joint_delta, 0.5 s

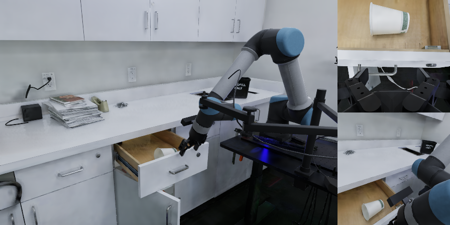R joints -105 -58 105 -144 -115 75, 133 603 -42, 44 -2 -90, -3 -100 1, 85. Camera -559 1314 457, 73 -62 -30, -64 -76 1

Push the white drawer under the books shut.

R506540503449433516501
